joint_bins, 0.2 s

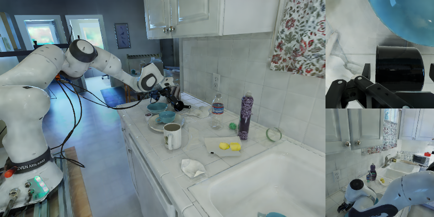R joints 49 63 -41 -80 29 156 21, 801 216 39, 50 -16 -85, 18 98 -7, 88. Camera 157 -689 489, 47 79 -39, 84 -53 -7

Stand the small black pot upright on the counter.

135 114 126 114 125 128 123 254
